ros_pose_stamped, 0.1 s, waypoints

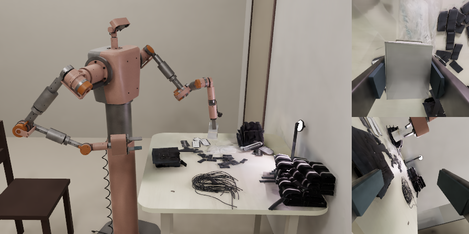R 218 -163 142, 86 51 0, 20 -34 92, 70. L 558 201 159, 12 4 -99, 27 -96 0, 41. Camera 990 -1676 917, -32 88 -34, 94 34 0
right_pose: {position: {x: 0.2177, y: -0.1632, z: 0.1424}, orientation: {x: 0.467, y: 0.530, z: 0.673, w: 0.219}}
right_gripper: {position: 0.0696}
left_pose: {position: {x: 0.5583, y: 0.2014, z: 0.1589}, orientation: {x: -0.989, y: -0.133, z: -0.062, w: 0.010}}
left_gripper: {position: 0.0415}

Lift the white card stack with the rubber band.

right_pose: {position: {x: 0.2178, y: -0.1634, z: 0.1425}, orientation: {x: 0.465, y: 0.530, z: 0.674, w: 0.221}}
right_gripper: {position: 0.0697}
left_pose: {position: {x: 0.5425, y: 0.1779, z: 0.1585}, orientation: {x: -0.984, y: -0.166, z: -0.060, w: 0.014}}
left_gripper: {position: 0.0310}
